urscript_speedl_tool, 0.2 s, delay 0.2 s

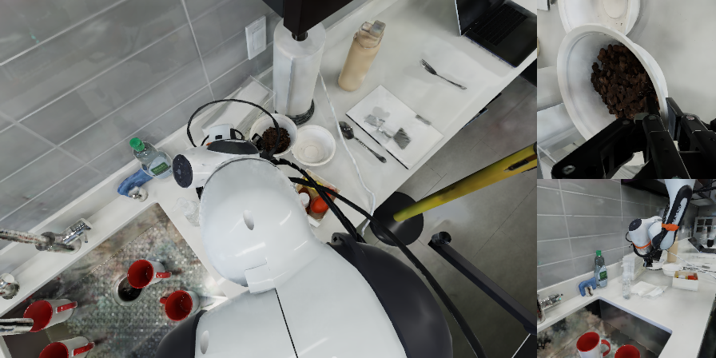R -21 745 359, 44 74 50, -51 67 -53, 13. Camera 849, 0 94 33, 100 0 0

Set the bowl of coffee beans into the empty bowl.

speedl(in_tool([0.056, -0.034, 0.043, 0.01, 0.04, 0.02]), a=5)
rq_move(217)
